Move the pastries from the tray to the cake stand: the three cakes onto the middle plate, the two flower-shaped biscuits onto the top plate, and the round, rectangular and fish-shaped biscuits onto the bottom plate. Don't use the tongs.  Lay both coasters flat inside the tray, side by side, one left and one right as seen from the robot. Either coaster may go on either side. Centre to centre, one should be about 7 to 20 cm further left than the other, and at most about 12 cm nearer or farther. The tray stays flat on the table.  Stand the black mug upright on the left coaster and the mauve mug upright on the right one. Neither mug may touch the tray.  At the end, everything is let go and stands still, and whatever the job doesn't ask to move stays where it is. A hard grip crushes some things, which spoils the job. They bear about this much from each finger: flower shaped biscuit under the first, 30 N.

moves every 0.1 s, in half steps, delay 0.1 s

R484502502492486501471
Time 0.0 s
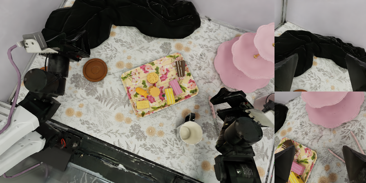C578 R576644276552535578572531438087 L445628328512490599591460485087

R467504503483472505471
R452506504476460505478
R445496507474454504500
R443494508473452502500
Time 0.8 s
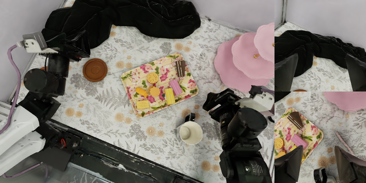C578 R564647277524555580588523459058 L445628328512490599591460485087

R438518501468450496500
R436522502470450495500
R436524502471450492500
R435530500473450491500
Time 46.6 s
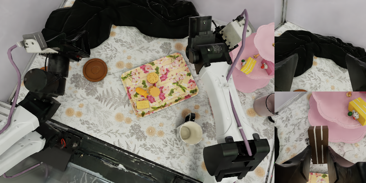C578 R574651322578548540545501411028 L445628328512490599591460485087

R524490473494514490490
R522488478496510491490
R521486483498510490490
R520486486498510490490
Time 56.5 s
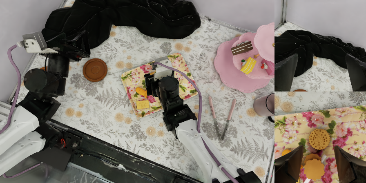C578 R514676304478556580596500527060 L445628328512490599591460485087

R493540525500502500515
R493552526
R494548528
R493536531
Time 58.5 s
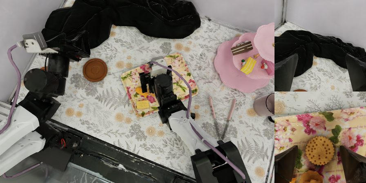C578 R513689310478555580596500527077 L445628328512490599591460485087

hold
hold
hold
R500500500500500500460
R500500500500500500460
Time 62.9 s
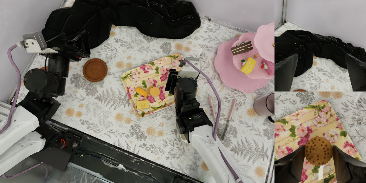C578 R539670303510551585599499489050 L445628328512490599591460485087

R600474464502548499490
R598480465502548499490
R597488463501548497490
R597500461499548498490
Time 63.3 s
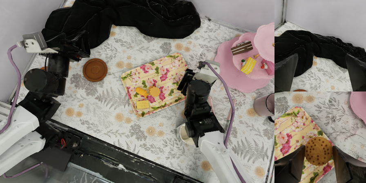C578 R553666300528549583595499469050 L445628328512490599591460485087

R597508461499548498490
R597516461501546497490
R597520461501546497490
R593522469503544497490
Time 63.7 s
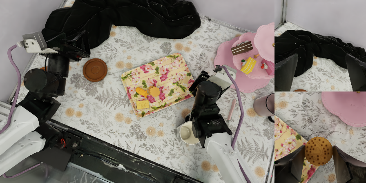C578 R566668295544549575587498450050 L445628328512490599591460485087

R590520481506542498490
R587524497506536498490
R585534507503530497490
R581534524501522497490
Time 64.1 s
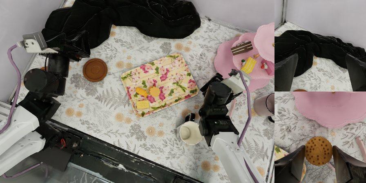C578 R579671292557547567577498436050 L445628328512490599591460485087

R575524541503516497490
R568508557506510498490
R558498563507504497490
R543496554
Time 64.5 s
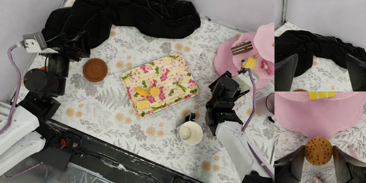C578 R590677296563548561570498429050 L445628328512490599591460485087

R533502545
R526508539
R523510536
R520508533
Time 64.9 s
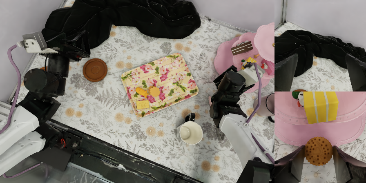C578 R595678301564547561570498429050 L445628328512490599591460485087

R516508528
R515506526
R514508525
R515510522
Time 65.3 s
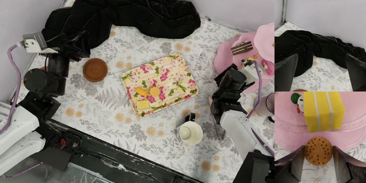C578 R597680303563547562570498429050 L445628328512490599591460485087

R514510520
R512504519
R507500519
R507496517
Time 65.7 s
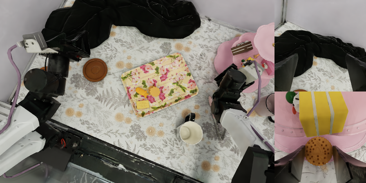C578 R598682304563547561570498429050 L445628328512490599591460485087

R507494517
R506496515
R506498515
R504498511
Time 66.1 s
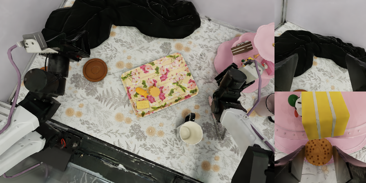C578 R599681305563546562570499429050 L445628328512490599591460485087

R504502505
hold
hold
hold
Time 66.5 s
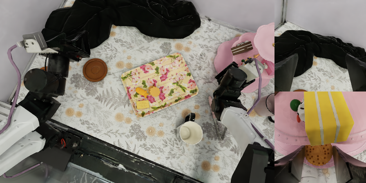C578 R599681306563546562571498429050 L445628328512490599591460485087

hold
hold
R498496501500500500518
R498492501500500500518
R481482484500500500517
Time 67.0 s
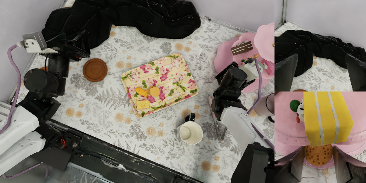C578 R599681306564546562571498429058 L445628328512490599591460485087

R464474465
R445464449
R434452436
R426446445
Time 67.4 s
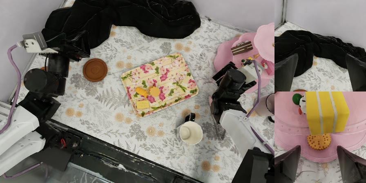C578 R596679303563546563571498430067 L445628328512490599591460485087

R427454452
R423472460496508501500
R421486463492508501500
R418492468492508501500
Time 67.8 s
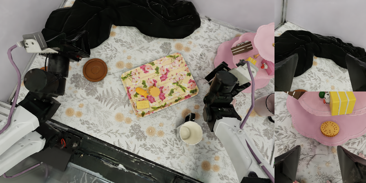C578 R584670301561544566573500432067 L445628328512490599591460485087

R419484476494510500500
R421468486497510499500
R422458493501512497500
R422466488501512497500
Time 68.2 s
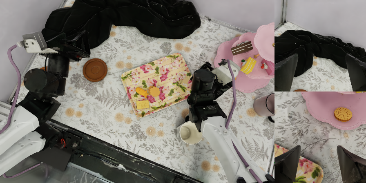C578 R569669301560546565574499433067 L445628328512490599591460485087

R426478482497512497500
R428492475494512496500
R431502472491512495500
R430514465491510495500
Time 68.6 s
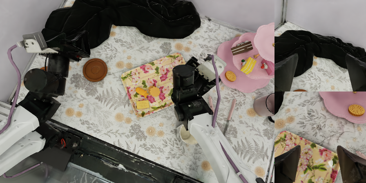C578 R555663304560544567574502433067 L445628328512490599591460485087

R432518460491510493500
R433520456493510492500
R434520453493512492500
R434522449494512491500
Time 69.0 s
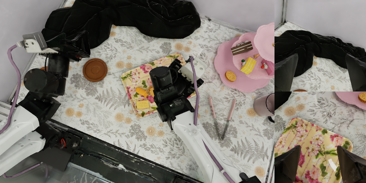C578 R541664302559545567574502433067 L445628328512490599591460485087

R437524445494512491500
R440528442496510491500
R442526441496510489500
R470518452497510488500
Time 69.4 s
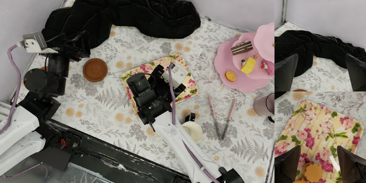C578 R528667298559547566574502433067 L445628328512490599591460485087

R476514456497510488500
R483510457497510486500
R477508460499510486500
R488506464499508486500
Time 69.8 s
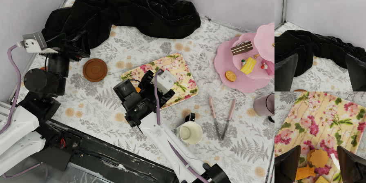C578 R520670294559547565573503432067 L445628328512490599591460485087

R491506462498506484500
R501502465498506484500
R499500470499506486500
R500500472498504484500
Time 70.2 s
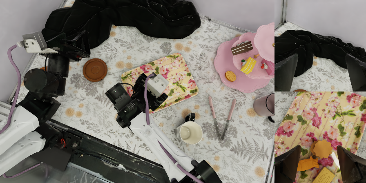C578 R515672292560548564572503431067 L445628328512490599591460485087

R499500470498502484500
R501498471498502484500
R502498473498502484500
R503496475498504484500
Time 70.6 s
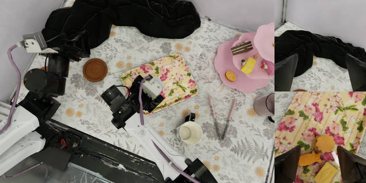C578 R512673291560548564572504431067 L445628328512490599591460485087

R508496477500502483500
R513494478500502483500
R519494477499502481500
R522494478497502482500
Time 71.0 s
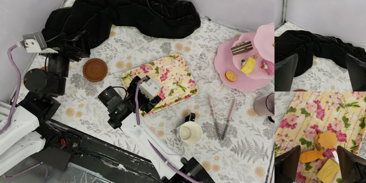C578 R510673290560548564571504430067 L445628328512490599591460485087

R522494478497502482500
R520494479497502482500
R517494483498500484500
R514498486497500488500
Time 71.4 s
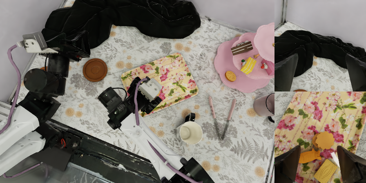C578 R511673289562546564571502430067 L445628328512490599591460485087

R512500491499500492500
R509502494
R507504495
R503504497
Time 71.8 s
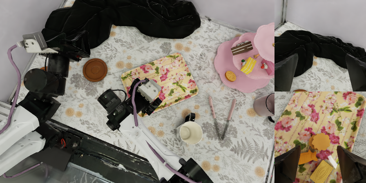C578 R512672288564543564571499430067 L445628328512490599591460485087

R501504497
hold
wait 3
R509520512
R518536519
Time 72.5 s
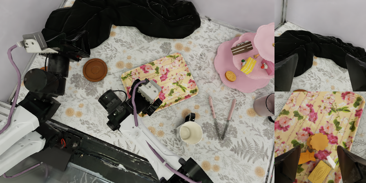C578 R513673287564543563571497430067 L445628328512490599591460485087

R522540522
R517536527
R514532529
R510532526
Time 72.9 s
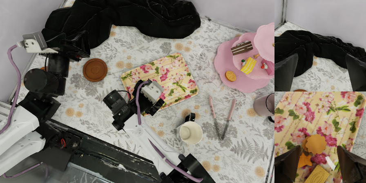C578 R516678288565543563571497430067 L445628328512490599591460485087

R508534520
R505524517
R501522514
R503522512
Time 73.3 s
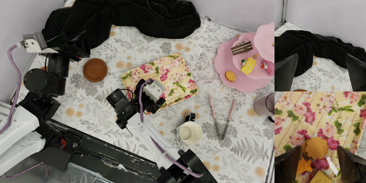C578 R517681290564542564571497430067 L445628328512490599591460485087

R504526511
R506530510
R507528512
R504520511
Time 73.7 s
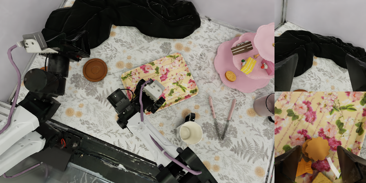C578 R517683291564542564571498430067 L445628328512490599591460485087

R504514509
R501510508
R502510506
R502510506
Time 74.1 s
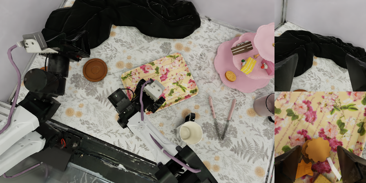C578 R517684291564542564571498430067 L445628328512490599591460485087

R502510506
R502510506
R501510504
R499506503
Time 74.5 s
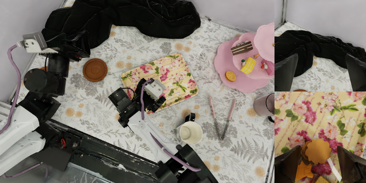C578 R518685292564542564571498430067 L445628328512490599591460485087

R496502500
hold
hold
hold
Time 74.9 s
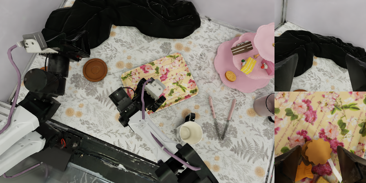C578 R518686292564543564571498430067 L445628328512490599591460485087

hold
R500498500500500500494
R500498500500500500494
R500498500500500500488
R500498500500500500488
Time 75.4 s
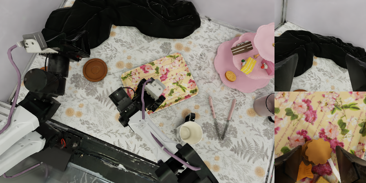C578 R518686292564544564571498430061 L445628328512490599591460485087

R500498500500500500488
R500498500500500500488
R500498500500500500488
R500498500500500500488
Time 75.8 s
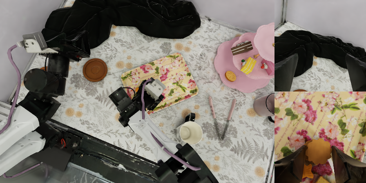C578 R518686292564544564571498430045 L445628328512490599591460485087

R500498500500500500488
R498498501500500500494
R498498501500500500494
R498498501500500500494
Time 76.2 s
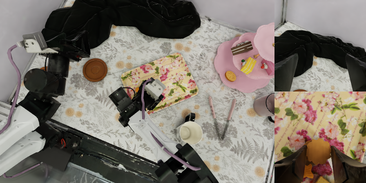C578 R518686292564544564571498430044 L445628328512490599591460485087

R498498501500500500504
R498452501
R500408500
R499410503
R499422503506500504500
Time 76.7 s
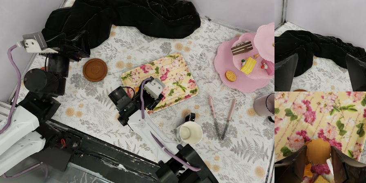C578 R518683292564544563571495430044 L445628328512490599591460485087

R502448499506500504500
R503470497
R502476499
R500476500
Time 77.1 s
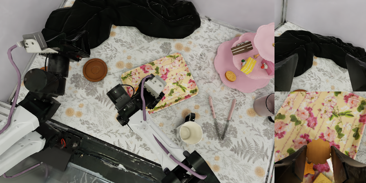C578 R518677292564544563572496430044 L445628328512490599591460485087

R501478502
R499480503
R499486503
hold
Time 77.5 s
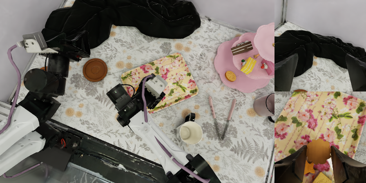C578 R517675292563544564572498430044 L445628328512490599591460485087

hold
R500504500
hold
R500504500
R500504500
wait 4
R526490500498494501500
R552478501496488501500
R574466501496482501500
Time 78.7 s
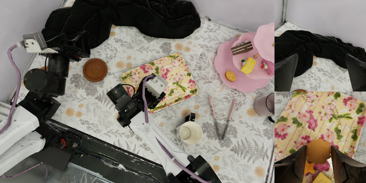C578 R519675291563544564572496431044 L445628328512490599591460485087

R580446511500478506500
R569438522504472509500
R560446521503468507500
R558454522500466506500
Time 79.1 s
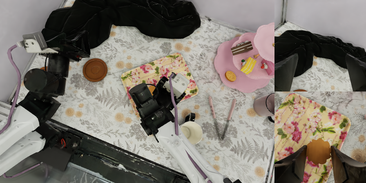C578 R534668290559547566576496436044 L445628328512490599591460485087

R558458520500466504500
R559458519498466505500
R559456517500464504500
R558454516500464504500
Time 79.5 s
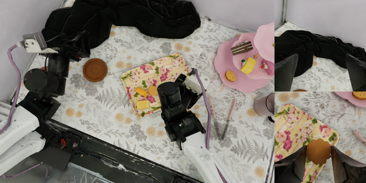C578 R546662291550549571583496444044 L445628328512490599591460485087

R558456516500462504500
R556456516500462504500
R555458514499462503500
R555460513499460503500
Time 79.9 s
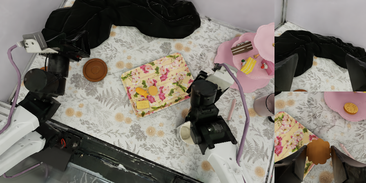C578 R559655292542552575588497453044 L445628328512490599591460485087

R553458513499460503500
R553450515501460504500
R553440520503460503500
R551434520505458502500
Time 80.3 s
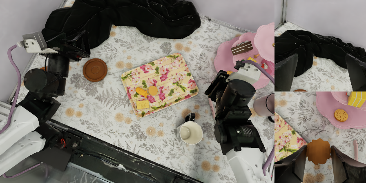C578 R572652291533556576593497462044 L445628328512490599591460485087

R551432520505458502500
R551436519503458503500
R551444519503458501500
R552456518499458503500
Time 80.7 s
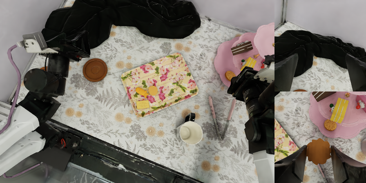C578 R585642291524556580596498473044 L445628328512490599591460485087

R552466518497458503500
R553468515497458503500
R553464515499458503500
R553462513499458503500
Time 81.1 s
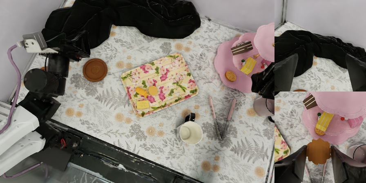C578 R597636292514558580599499484044 L445628328512490599591460485087

R553462513499458503500
R553464513499458503500
R551468510498458505500
R546476512498460505500
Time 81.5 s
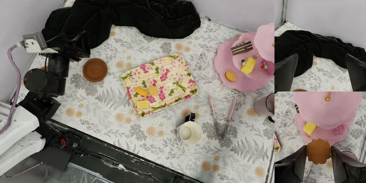C578 R610628293504559580600498496044 L445628328512490599591460485087

R539482517498462505500
R520500529499468507500
R506510543499470507500
R488526556499478509500
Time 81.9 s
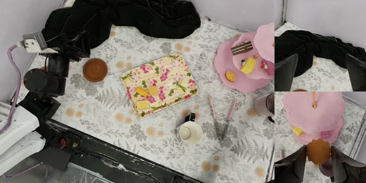C578 R619624296496561579600497507044 L445628328512490599591460485087

R482530563501482508500
R477530556503486507500
R475524557505488507500
R482518552506490504500
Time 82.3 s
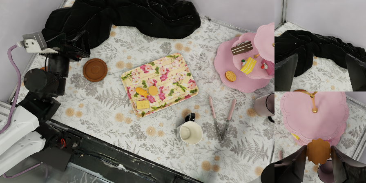C578 R619629302490563577599500513044 L445628328512490599591460485087

R490514549508494503500
R492514544508494503500
R492516540508496503500
R496514538509496501500
